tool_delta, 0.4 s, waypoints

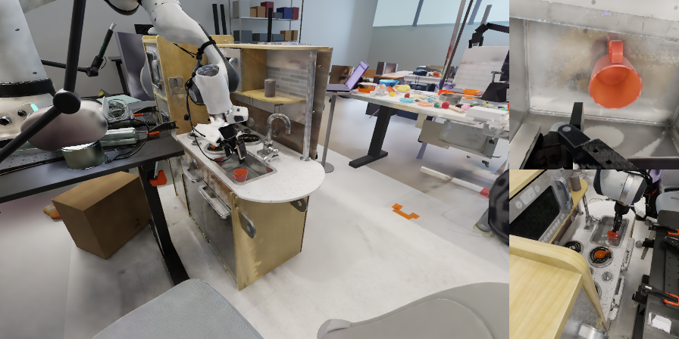R -78 413 806, 16 97 16, -68 -1 73, 79. Camera 447, 0 49 87, 100 0 0

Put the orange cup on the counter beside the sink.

R497493559501499501500
